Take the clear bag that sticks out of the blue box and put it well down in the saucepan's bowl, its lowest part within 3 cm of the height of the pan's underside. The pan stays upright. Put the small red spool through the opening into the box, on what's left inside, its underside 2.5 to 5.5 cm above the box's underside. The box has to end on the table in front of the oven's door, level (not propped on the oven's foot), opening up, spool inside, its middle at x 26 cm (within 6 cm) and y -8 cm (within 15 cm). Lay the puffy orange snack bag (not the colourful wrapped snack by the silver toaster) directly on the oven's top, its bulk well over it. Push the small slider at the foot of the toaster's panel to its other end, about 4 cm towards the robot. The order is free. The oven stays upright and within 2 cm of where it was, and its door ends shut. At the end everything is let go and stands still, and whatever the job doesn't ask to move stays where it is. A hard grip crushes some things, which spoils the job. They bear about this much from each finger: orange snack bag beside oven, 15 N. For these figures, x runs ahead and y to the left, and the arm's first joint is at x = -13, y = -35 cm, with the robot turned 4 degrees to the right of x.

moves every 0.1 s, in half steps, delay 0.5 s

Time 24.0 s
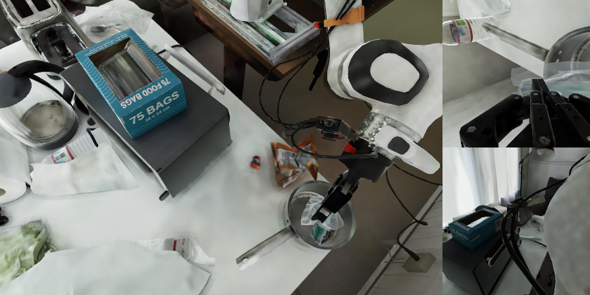C563 R550622272451561438547578541004e541534412

R500508500
R500508500500498500531
R500506500501498498531
R499508502501500498530
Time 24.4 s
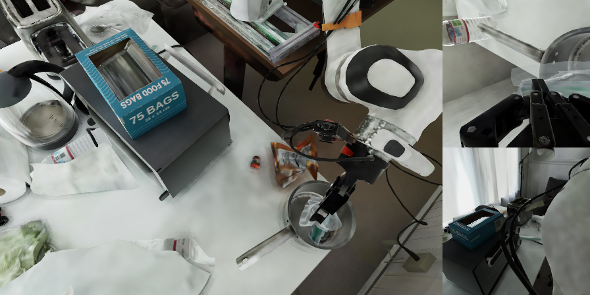C563 R550624272451561438547579540004e541535411

R498500499500502500520
R500500500500500500511
hold
hold
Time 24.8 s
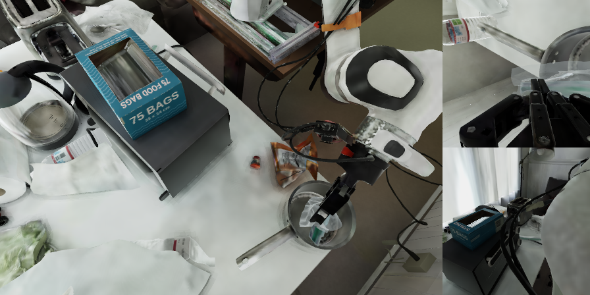C563 R551625272451561437546579541010e542535411

hold
hold
hold
R507480509
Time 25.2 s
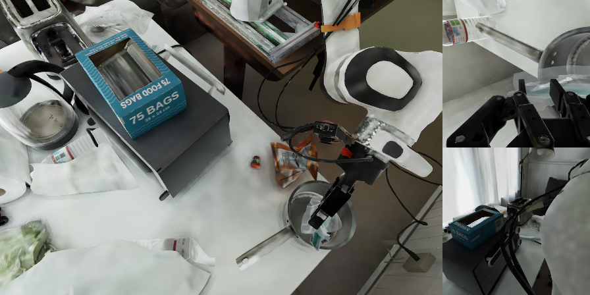C563 R551625272452561438547578541035e541536411

R515462517
R519434538500502500509
R517426554503504499509
R492458566508514492507
R466494566511522485500
R462516551511520485500
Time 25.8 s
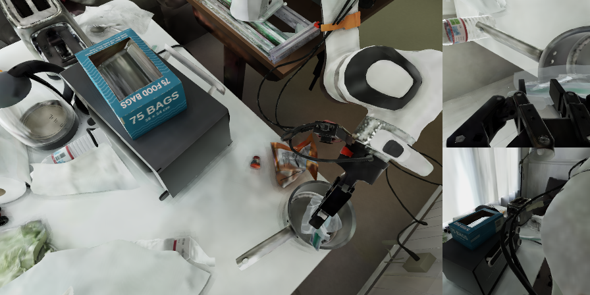C563 R552622273452561437547578541035e541532413

R465512548510516487500
R466506557511520485500
R465510559510520487500
R462510556508520486500
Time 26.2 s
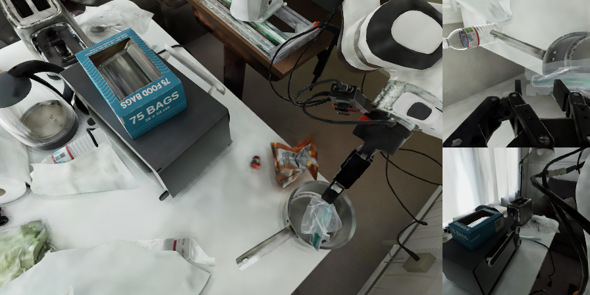C563 R551613284450566444554574539044e540521419

R461514558509522484500
R465510553511518485500
R464514550511520485500
R465524553512524481500
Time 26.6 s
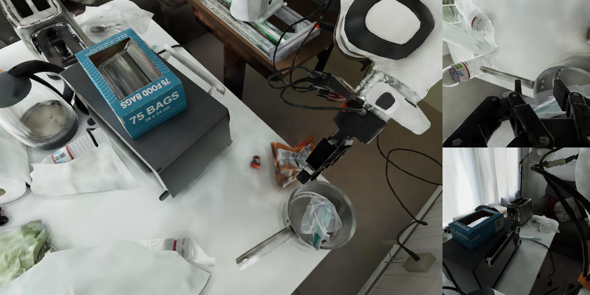C563 R543615294450574455566566536044e536516423

R476518538510518487500
R479516526510518487500
R480524528511524483500
R479528526515530478500
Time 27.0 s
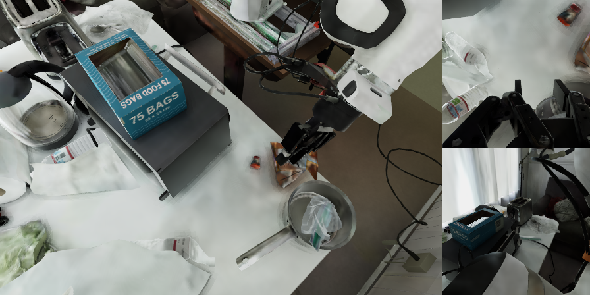C563 R536618304453582467578556529044e532512426

R482522512514528477500
R494516508515528478500
R496518509515528478500
R493522506514530477500
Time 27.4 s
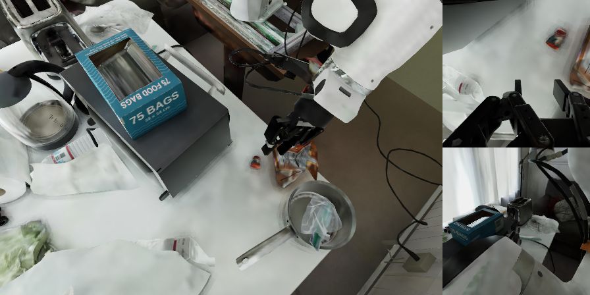C563 R530623312458589481587545519044e528511427

R491522501514530477500
R496522500515528478500
R498522499515528478500
R499522497513528479500
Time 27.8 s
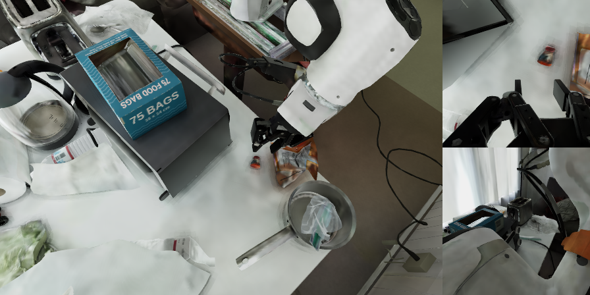C563 R527627314471596498596529503044e524515423

R497520497512526481500
R499514497510516487500
R502508496506512490500
R503510497506514490500
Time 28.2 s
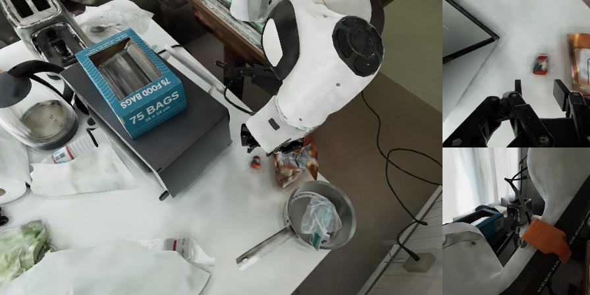C563 R525632315487598512598515484044e520522418

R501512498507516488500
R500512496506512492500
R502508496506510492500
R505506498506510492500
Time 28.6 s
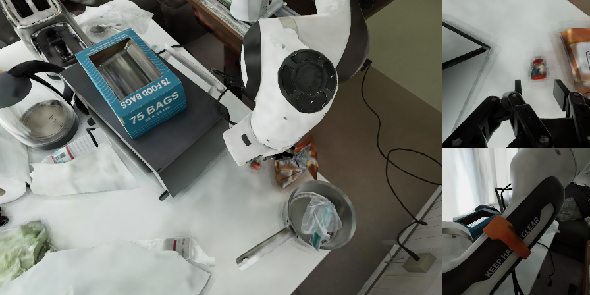C563 R524636314499598520596506472044e517529414

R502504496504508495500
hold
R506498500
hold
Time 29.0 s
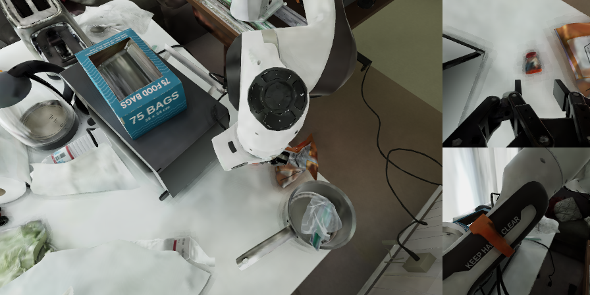C563 R524638314508597523593502463044e515533412

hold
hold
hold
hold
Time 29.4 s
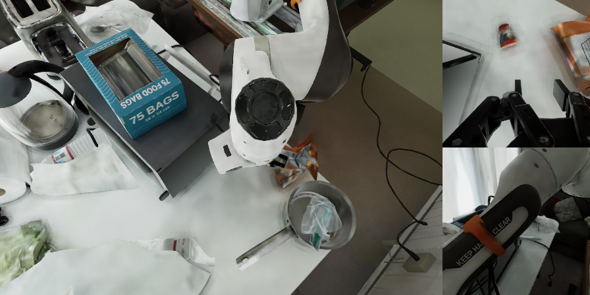C563 R524639314511596525592500460044e515535411

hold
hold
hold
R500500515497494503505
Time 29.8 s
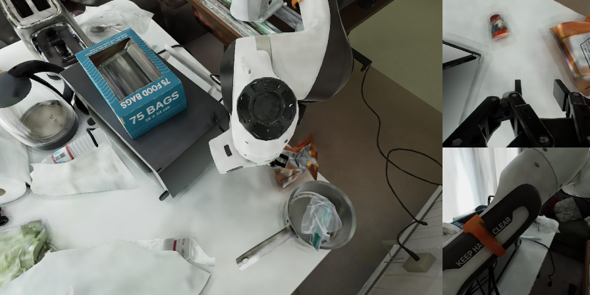C563 R524639314510596525592500460044e515533412

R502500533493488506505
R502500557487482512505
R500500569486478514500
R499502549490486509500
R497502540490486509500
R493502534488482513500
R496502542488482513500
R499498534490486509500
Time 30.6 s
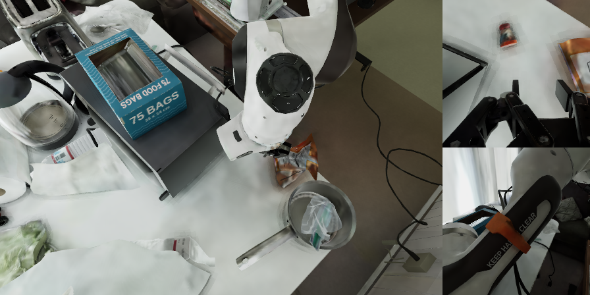C563 R524638323501598519596505471049e516523418

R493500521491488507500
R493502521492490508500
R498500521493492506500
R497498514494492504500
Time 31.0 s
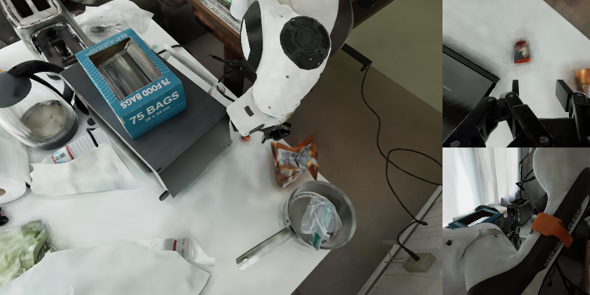C563 R524638331491599511598511482050e518513426

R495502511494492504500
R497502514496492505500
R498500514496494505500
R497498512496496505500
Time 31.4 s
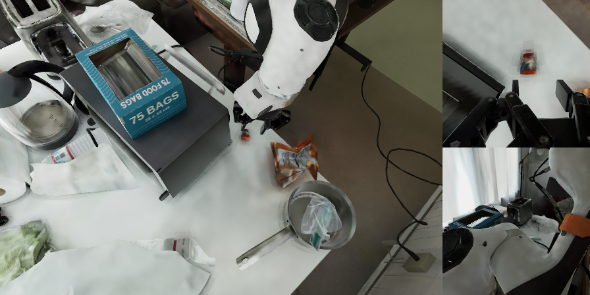C563 R523638335486599506598515488050e519508431

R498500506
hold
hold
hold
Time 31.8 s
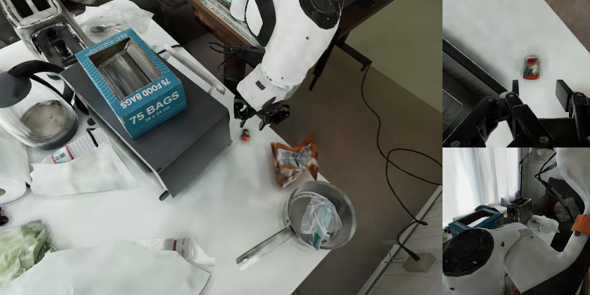C563 R523638338483598502598518493050e520506433

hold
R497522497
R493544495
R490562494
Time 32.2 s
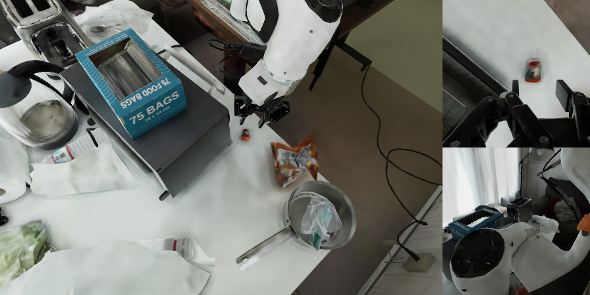C563 R522638339481598501598519494050e520506434

R490560494498502499500
R492546494
R494538498
R496520498
R499506497
R501498498500500500460
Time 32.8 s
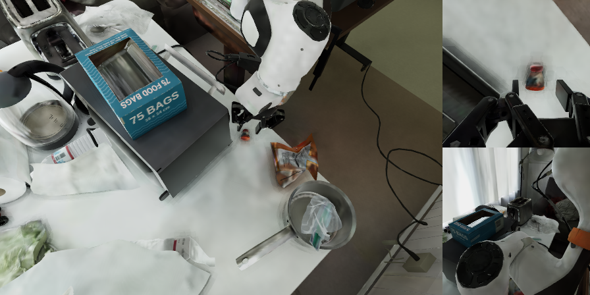C563 R521648338482598501598518493050e519509430

R500500500500500500460
R500500500500500500460
R500500500500500500463
R500500500500500500472
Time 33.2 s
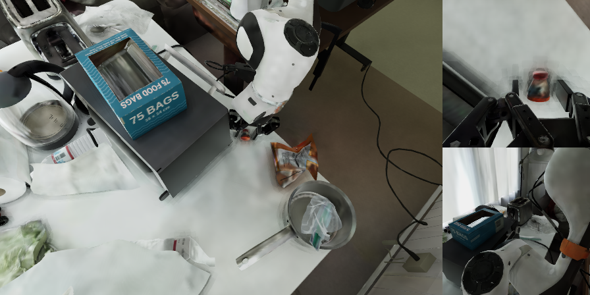C563 R520653338482598500598518493050e519512427

R500500500500500500473
R500500500500500500473
hold
hold
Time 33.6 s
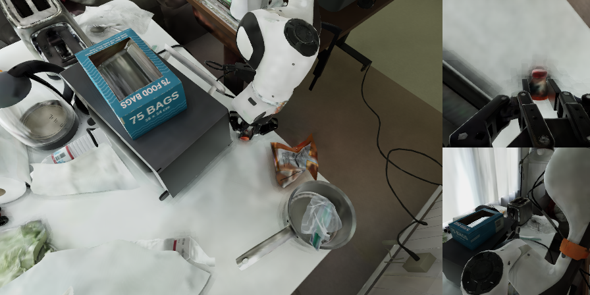C563 R520653338482598500598518493027e519512427

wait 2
R504482502
R506464500
R510442502
R514436503
R509462504
R503490503
R498508504
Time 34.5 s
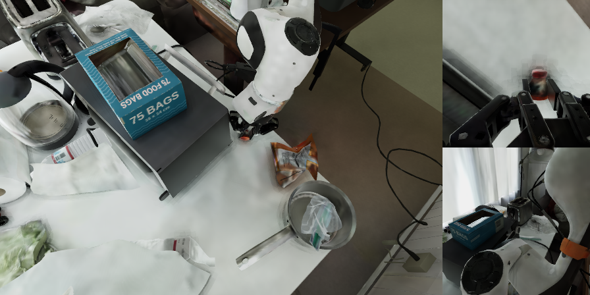C563 R520651338481598500598519493027e519511428

R498504499
hold
hold
hold
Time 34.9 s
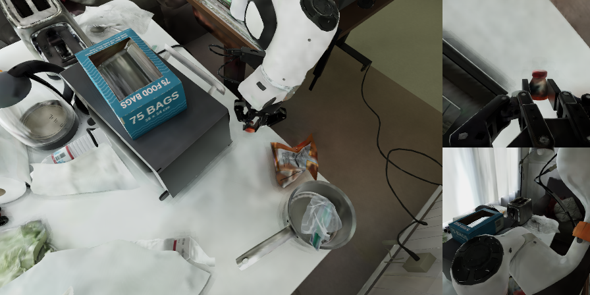C563 R522641338481598500598519492027e520507432

hold
R501482507501506498490
R504464512499512497490
R505428524498522495490
R509410532498528495490
R508398538499532493490
R511396537497534492490
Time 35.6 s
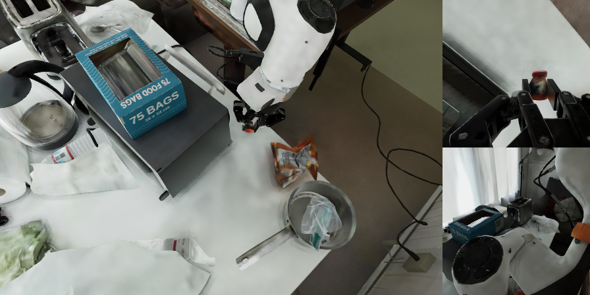C563 R522641338482598500598518491027e520505434

R511398537497534492490
R508396538499534493490
R505396535499534493490
R500398532497536492490
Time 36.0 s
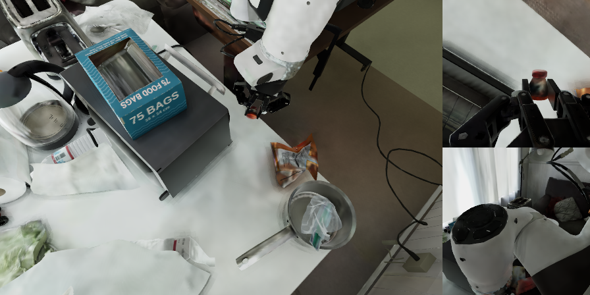C563 R523626342485599501596514475027e522499443

R486410524497536492490
R473420517497536492490
R446430504498526495490
R426434496499516497490
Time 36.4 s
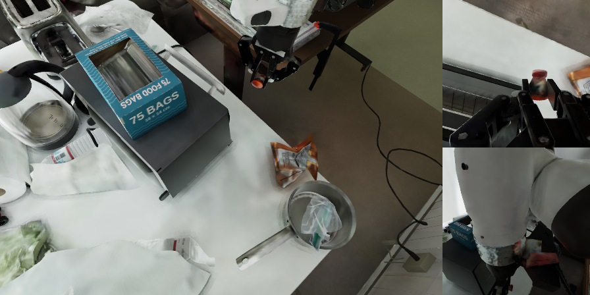C563 R524602350492600502585508449027e526491460

R423456488501508498490
R431476484
R437490480501502498490
R458492487
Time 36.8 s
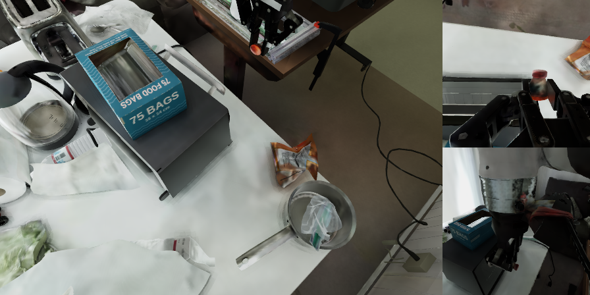C563 R518584354497600500571502429027e527489470

R455490488502502501490
R450494484502504501490
R427494477
R450496484
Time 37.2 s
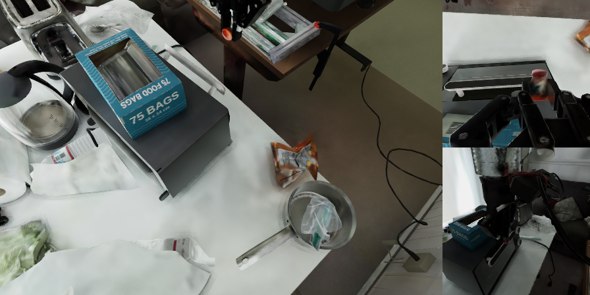C563 R503577351498600500568501426027e525489469

R459494485501502498490
R450490484
R425492478500504500490
R450498484
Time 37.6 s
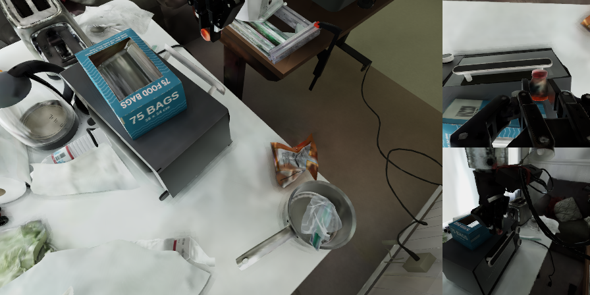C563 R492575348498600500566501425027e522490465

R461496484
R450490486500502500490
R424490480501504498490
R450498484
